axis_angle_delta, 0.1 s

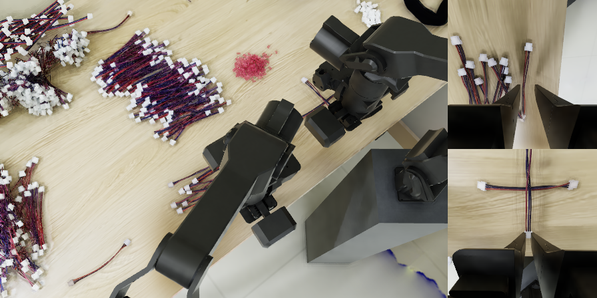R 161 -283 28, -3 1 -100, -1 -100 0, 5. L 157 -42 26, 0 2 -100, -100 7 1, 19. Camera 35 94 796, 27 -20 -94, -60 -80 0

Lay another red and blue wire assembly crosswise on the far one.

right position: 0.0 0.0 -0.3; rotation: 0.19 0.97 0.15 0.1; gripper: 0.0
left position: 0.0 0.0 -0.3; rotation: 0.46 -0.37 -0.81 0.8
